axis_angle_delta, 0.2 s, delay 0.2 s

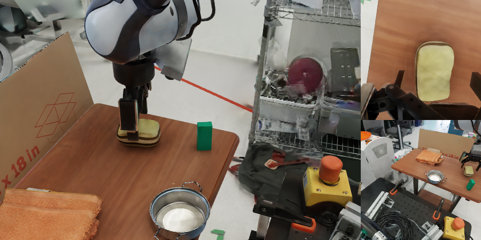R 636 -167 42, -2 0 -100, -30 95 1, 87. Camera 263 454 582, 33 -74 -59, -91 -41 0

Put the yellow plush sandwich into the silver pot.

position: 0.3 -0.1 -0.8; rotation: -0.29 -0.93 0.21 1.1; gripper: 4.3
